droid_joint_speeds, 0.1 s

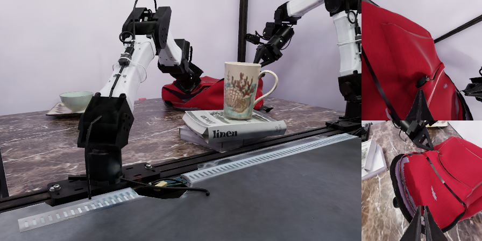R joints -4 106 89 -68 -45 -78, 375 -327 159, 13 70 -70, 96 -26 -8, 8. L joints -46 144 110 11 8 -55, 468 -112 95, 53 -75 -38, -23 -56 79, 0. Camera -552 563 269, 83 -49 -25, -51 -86 -1

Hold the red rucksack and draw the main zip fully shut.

[-0.03, 0.09, 0.04, -0.04, 0.00, -0.01, 1.00, -0.02, -0.02, 0.01, 0.07, -0.05, -0.02, 1.00]
